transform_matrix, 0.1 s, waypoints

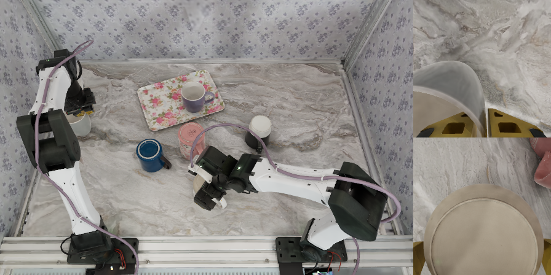R 174 -11 76, 21 34 -92, 85 -53 0, 92. L 428 405 103, 11 5 -99, 36 -93 -1, 6. Camera -162 -1 958, 50 0 -87, 0 -100 0
right matrix: 0.482 0.850 0.213 0.174 0.780 -0.527 0.338 -0.011 0.400 0.003 -0.917 0.076; gripper: 0.092
left matrix: 0.925 0.364 0.105 0.428 0.360 -0.931 0.053 0.405 0.117 -0.011 -0.993 0.103; gripper: 0.006

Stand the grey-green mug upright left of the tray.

right matrix: 0.479 0.849 0.221 0.182 0.769 -0.528 0.360 -0.001 0.423 -0.002 -0.906 0.062; gripper: 0.093
left matrix: 0.926 0.362 0.109 0.430 0.359 -0.932 0.046 0.404 0.118 -0.004 -0.993 0.090; gripper: 0.000
